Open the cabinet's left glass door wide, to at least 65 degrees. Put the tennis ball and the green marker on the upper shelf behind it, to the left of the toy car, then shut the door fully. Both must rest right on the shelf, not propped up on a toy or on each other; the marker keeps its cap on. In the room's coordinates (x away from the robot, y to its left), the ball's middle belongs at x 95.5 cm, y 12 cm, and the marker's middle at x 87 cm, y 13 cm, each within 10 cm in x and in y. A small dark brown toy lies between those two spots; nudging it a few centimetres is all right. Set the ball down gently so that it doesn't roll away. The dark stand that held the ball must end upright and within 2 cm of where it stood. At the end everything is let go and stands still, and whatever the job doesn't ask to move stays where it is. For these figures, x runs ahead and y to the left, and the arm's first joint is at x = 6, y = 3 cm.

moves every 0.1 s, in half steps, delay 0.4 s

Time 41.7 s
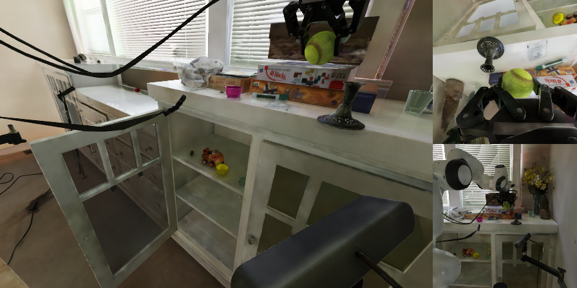C528 R556503362541584536434501575064e427450278

R411524519495492503490
R403526524496492505490
R419522516498492504490
R416524518495492503490
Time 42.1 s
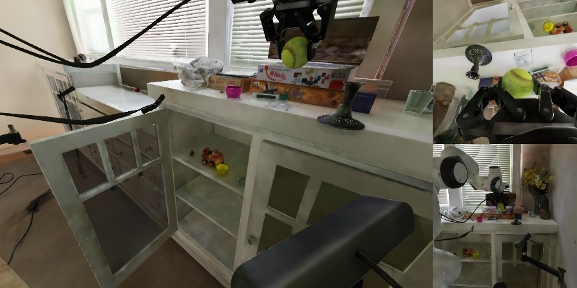C528 R545506366538586535431501573064e422449276

R413524518495492503490
R405528523495492503490
R420524518495494503490
R419528519495492503490
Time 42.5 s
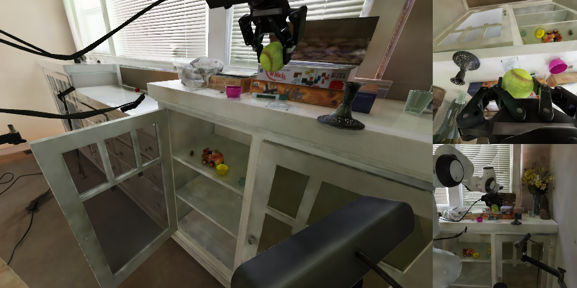C528 R534508371535587535428500570064e417448275

R419532519497492502490
R411536521497490502490
R425530517497492502490
R426532519498492501490
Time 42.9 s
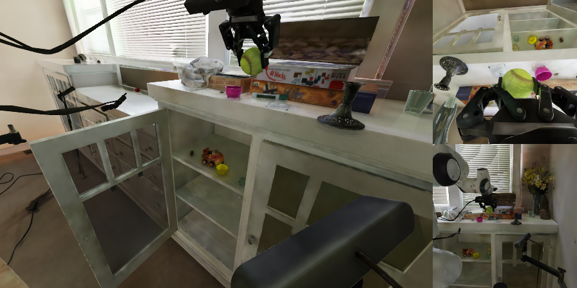C528 R523511375532588535426500567064e413447273

R428536522498492501490
R422544528498490501490
R436538524500492500490
R435542525502490499490
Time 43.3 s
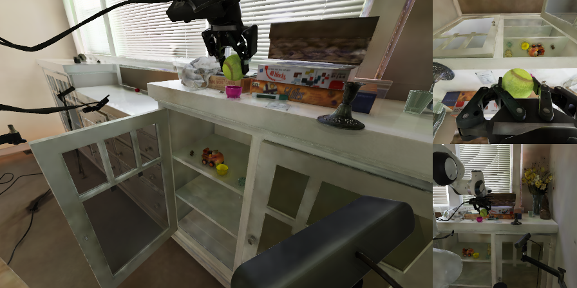C528 R512516379528590534423500563064e411447273

R435544525502490499490
R428550529502488499490
R439542524502490499490
R440546526502490499490
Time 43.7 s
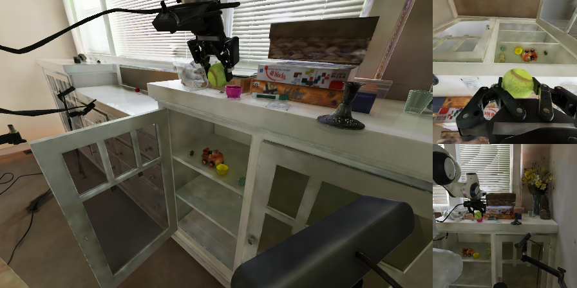C528 R502521384525591534420500560064e409447272

R441552527502490499490
R437560532502488499490
R450552529504490499490
R453560534504490499490
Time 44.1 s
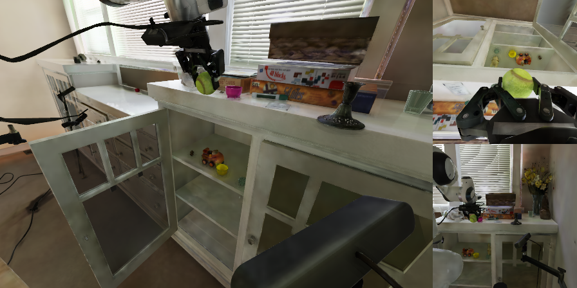C528 R493528388523591535416500555064e408447273

R455566537504488499490
R451578545503486501490
R461568538503488501490
R462570540503488501490
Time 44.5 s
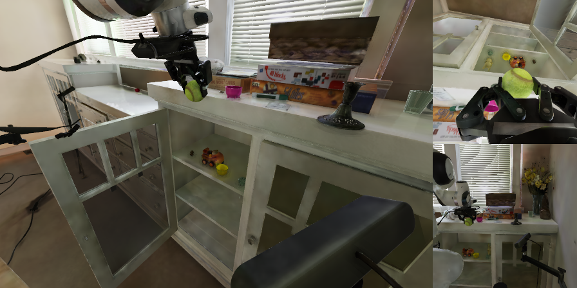C528 R485534392521591536413501550064e408447274

R465572541504486499490
R460580544504484499490
R467568537503486498490
R464572536502484499490
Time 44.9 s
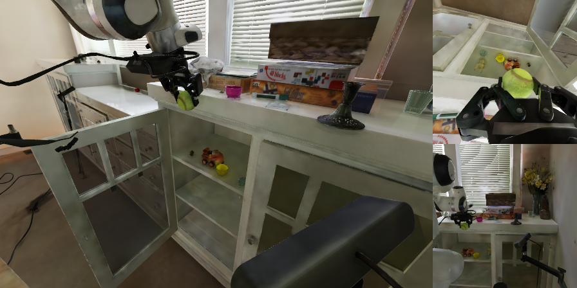C528 R477543397519591537411500545064e409447277

R464574539503484498490
R459580542503482498490
R466568535503484498490
R465570538504486499490
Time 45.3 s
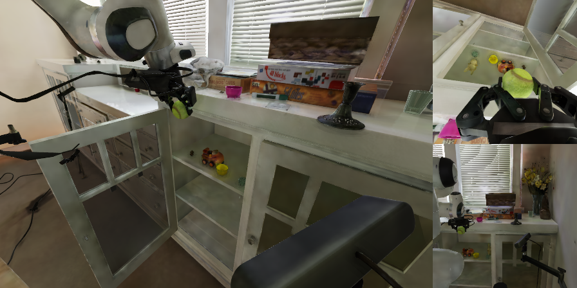C528 R471552402517590539409499540064e413448281

R467572541506488498490
R464578546508486497490
R468568538507490500490
R471572543512496499490
